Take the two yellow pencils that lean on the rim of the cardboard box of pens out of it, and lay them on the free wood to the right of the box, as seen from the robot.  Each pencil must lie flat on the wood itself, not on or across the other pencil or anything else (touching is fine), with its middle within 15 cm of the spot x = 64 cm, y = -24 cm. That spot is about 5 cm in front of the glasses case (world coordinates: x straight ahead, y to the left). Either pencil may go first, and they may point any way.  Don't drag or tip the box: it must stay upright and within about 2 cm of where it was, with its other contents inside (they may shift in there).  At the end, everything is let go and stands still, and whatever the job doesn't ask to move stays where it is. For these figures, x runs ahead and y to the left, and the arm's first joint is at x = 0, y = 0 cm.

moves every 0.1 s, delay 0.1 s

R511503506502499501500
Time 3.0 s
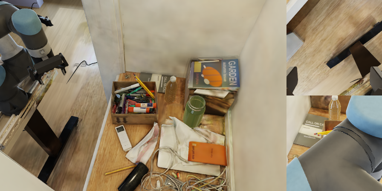C555 R410687399497600501418498442085

R521507511503498503500
R536512520505497505490
R543514523506496506490
R554517529508495507482
R558518532509494508491
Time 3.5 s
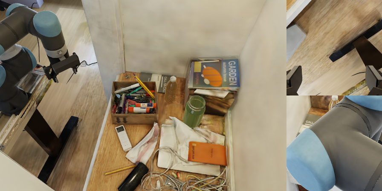C555 R423691406491599507421497439075

R561520535510494509484
R561520534509494508492
R562520534509494508484
R561520534509494508492
R560520534510494509485
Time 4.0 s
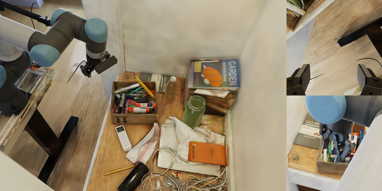C555 R451699420478596520427497431053

R560520534509495509492
R556519532509495508486
R552518530508495508493
R545516526507495507489
R542514524506496506495
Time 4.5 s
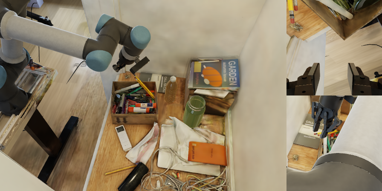C555 R477707434464589530434498425034

R534512520505497505492
R530511518505497505500
R522509514504497504494
R519508512504498503500
R509505507
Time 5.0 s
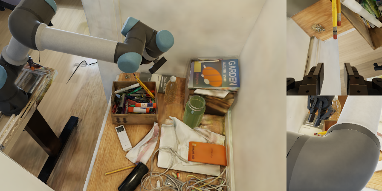C555 R491711442457583534437500422024

R504503504
R499502502
R499502502
R499502502
R499502501
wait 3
R499509497
R499516494500498500500
R499524491
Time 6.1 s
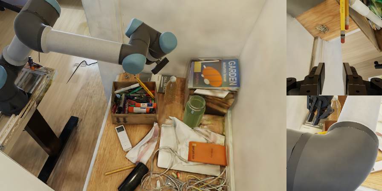C555 R493714443456582535438500422023

R499525490500497500500
R496525493
R495523496
R494519499
R495514500
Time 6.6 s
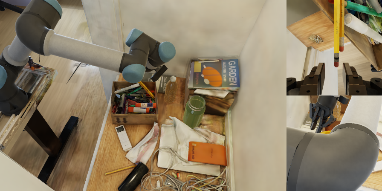C555 R492725441454582534440500420023

R495509500
R496506501
R498502500
hold
R500498499499500499477
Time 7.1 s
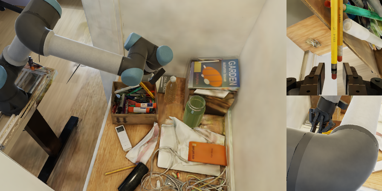C555 R490729442454582534440500420023

R500498499499500499477
R500498500499500500479
R500498500500500500494
R500499500500500500494
R500501500500500500494
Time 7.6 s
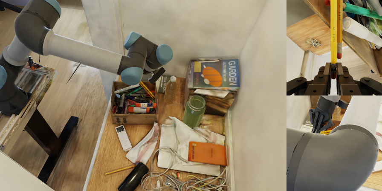C555 R490729442455583534440500420007

hold
R496494502
R493488504
R490478503498502497494
R489472500495503494494
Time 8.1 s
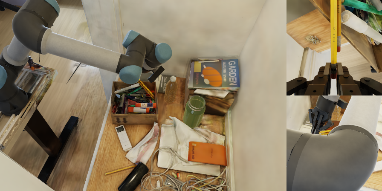C555 R488726442455583533440500420007

R490469494491506489494
R493470490488507486494
R495474489488508486494
R496476490489507487494
R497486494494504493494
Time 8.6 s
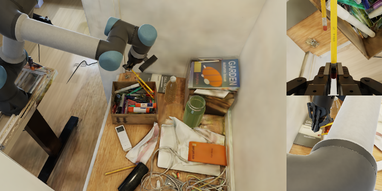C555 R485713439473593524433500426007

R498494498497502497494
hold
hold
hold
hold
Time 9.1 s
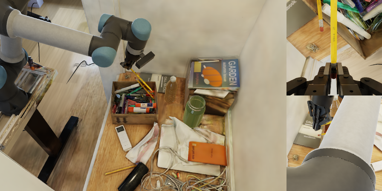C555 R485711438478595521431500428007

R496503487499505499494
R492505474498511499494
R486509457496518499494
R484510450495521499494
R482512443495524499494
R482512442495525498494
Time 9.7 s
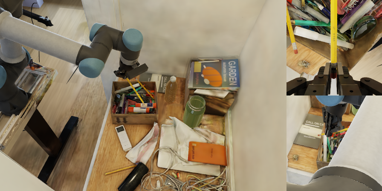C555 R479715421485597520415497448007

R482512441495525498494
R481512441495525498494
R481511441495525499494
R481512441495525499494
R482512441494525499494
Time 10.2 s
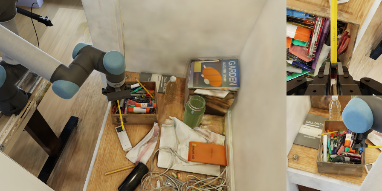C555 R471721395494599516401497485007

R482513440495525498494
R482516442495525498494
R482521444495525498494
R483531449496518499494
R484540452497512500494
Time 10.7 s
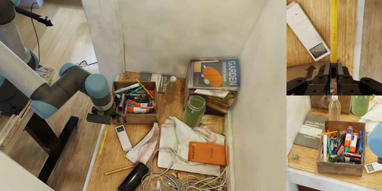C555 R463729369502600509403500522007

R487549463499505500494
R490551472
R494549484
R496545490
R498537496
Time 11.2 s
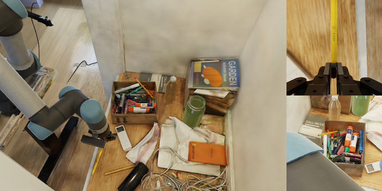C555 R459748358503600507404501527007

R498532498
R499522499
R498517499
R498509499501500501514
R498506499501500501511
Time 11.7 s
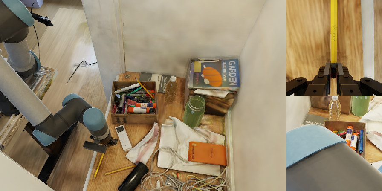C555 R459759358503600507404500526007

R499503499500500501511
R500502499
R500502499
hold
hold
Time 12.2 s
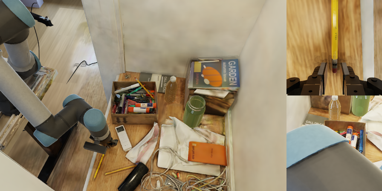C555 R459760357502600508404500526018

hold
hold
R500488500501498500500
R500477501502496500500
R501459503504492501500
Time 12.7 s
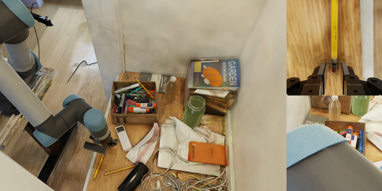C555 R459758358501600508403499525018

R502451504504491501500
R506440511505489501500
R509436519505488501500
R516442533506485501505
R521452542507483502505
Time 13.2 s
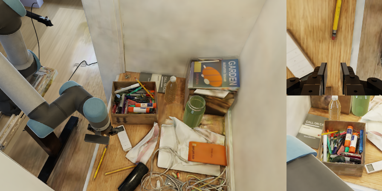C555 R460735363497599516401495509018

R525469550508481502505
R527478552509480503500
R527490554509479502500
R528494554509479503500
R527497555509478503500
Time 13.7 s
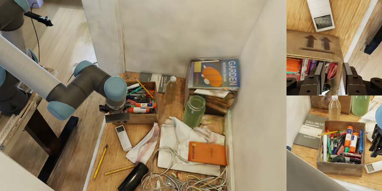C555 R472724384486595527403492479023

R527496555509478503500
R527496555510478503500
R527497554510479503500
R527497553509480503500
R526497552509480503500
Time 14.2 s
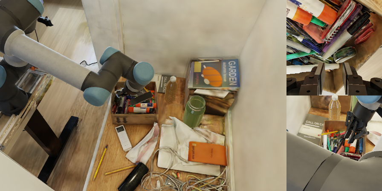C555 R484722408471590533416493447023

R523497548508481503500
R521498544508483502500
R518498537506486502500
R516498533506488502500
R512499526504490502500
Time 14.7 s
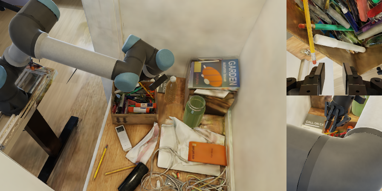C555 R494721429458584534434498425023

R509499521504492501500
R505500512502495500500
R502500506
R500500502
R500499502
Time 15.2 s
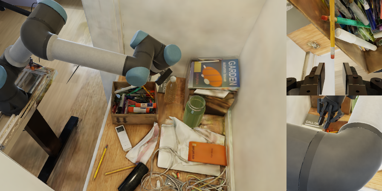C555 R497721434455583534440500420023

R500499502
hold
hold
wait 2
R497509502
R495517505
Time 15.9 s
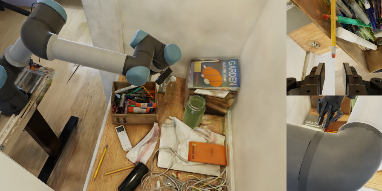C555 R497721434455583534440500420023

R492522507
R492519507
R492515506
R493512505
R494508505
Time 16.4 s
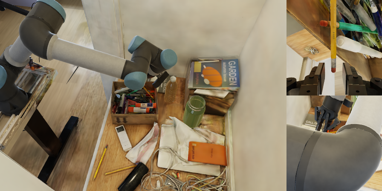C555 R493731437454582534440500420023

R495506504
R497502503
hold
R500498501500500500477
R500498500500500500477
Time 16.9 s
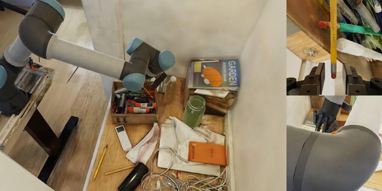C555 R492733438454582534440500420022

R500498500500500500479
R499499500500500500494
R500499500500500500494
R500499500500500500494
R497493502
R493487505
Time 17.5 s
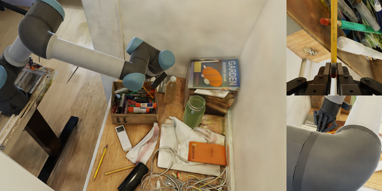C555 R492732438454582534440500420007

R489478503497501497494
R489473500495503494494
R490470493491506489494
R493470490489508486494
R495474488488508485494
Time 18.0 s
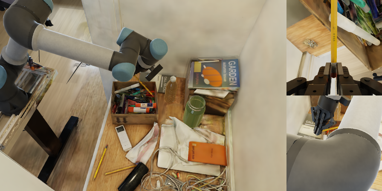C555 R488722438464588529437500423007

R496477488489507487494
R497487492493504493494
R498494496497501497494
hold
hold
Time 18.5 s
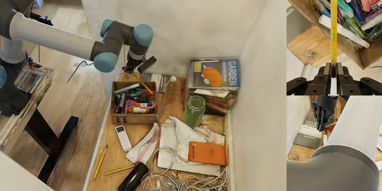C555 R487714434478595521431500427007

hold
hold
R496503488498507500494
R493506475497513500494
R488508460496520499494
R487508453496522498494
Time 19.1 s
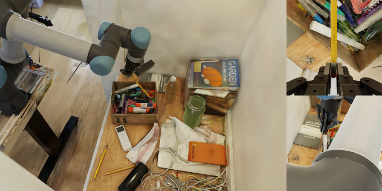C555 R485716429481596520425499434007

R485509449495524498494
R485509449495524499494
R485510450495524499494
R485509450495524499494
R485510449494524498494
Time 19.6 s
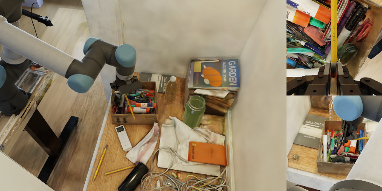C555 R478720408490598519406497466007

R485509449494524499494
R485510449495524498494
R485511449495524499494
R485516451495525498494
R486520452495525499494
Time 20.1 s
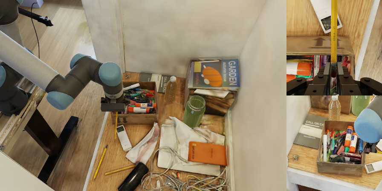C555 R472725385498599512400498503007

R486530455496518499494
R487538457498511500494
R489547467499504500494
R492550475
R495548486
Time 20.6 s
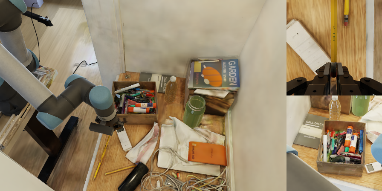C555 R467740367502600508403500525007

R496544490
R497536495
R498531497
R498522499
R498517499
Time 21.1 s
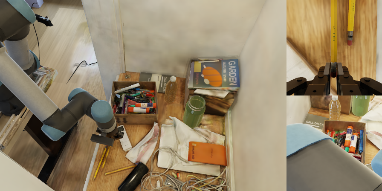C555 R466757364502600508403500525007

R498510499500500500514
R499506499500500500511
R499503499500500501511
R499503499
R499503499
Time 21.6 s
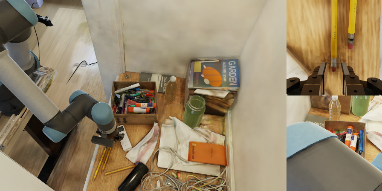C555 R465759364502600507403500525018

R499502500
hold
hold
R500491500
R500482500
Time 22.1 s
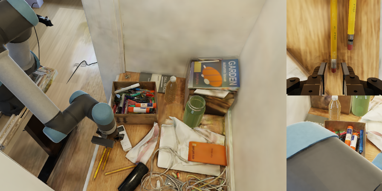C555 R465759364501600508403499525018

R499468500
R499461499
R498456499
R497456499
R496460500
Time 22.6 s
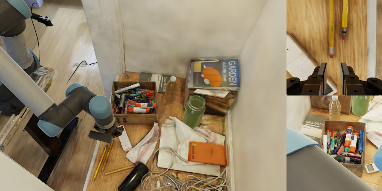C555 R464744365501600508403499525018

R496463500
R496470500500500499505
R497473499500500499505
R499483499500500499505
R500490499
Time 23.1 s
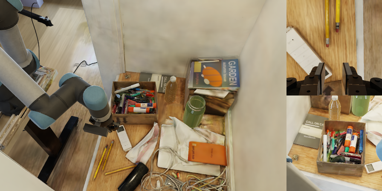C555 R462733365501600508403499525023

R501496499
R501497499
R501497499
R500497499
R500498499
hold
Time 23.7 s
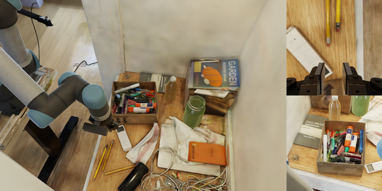C555 R462731365502600508403499525023

hold
hold
hold
hold
hold
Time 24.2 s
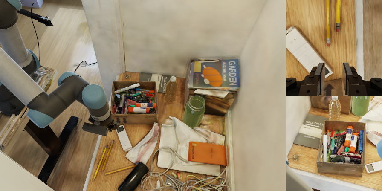C555 R462731365502600508403500525023

hold
hold
hold
hold
hold
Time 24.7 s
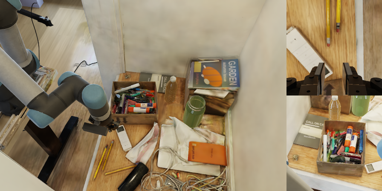C555 R462731365502600508403500525023

hold
hold
hold
hold
hold
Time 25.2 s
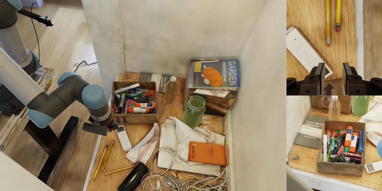C555 R462731365502600508403500525023

done
